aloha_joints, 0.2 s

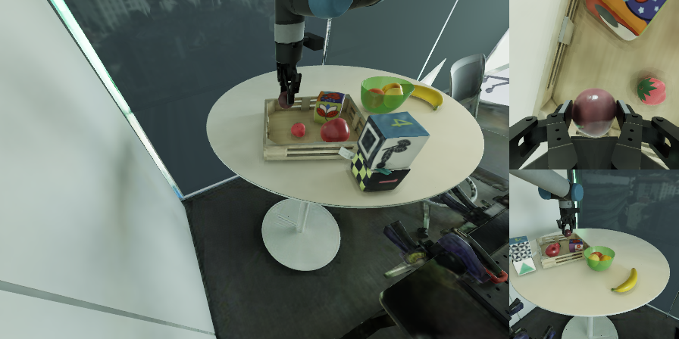R joints -176 -51 71 -111 -90 104, 726 183 97, 0 0 -100, -98 18 0, 49. Camera 218 511 379, 66 -24 -72, -42 -90 -9
[-3.075, -0.882, 1.244, -1.932, -1.569, 1.813, 0.57]

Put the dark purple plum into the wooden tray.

[-3.076, -0.859, 1.276, -1.984, -1.569, 1.813, 0.10]
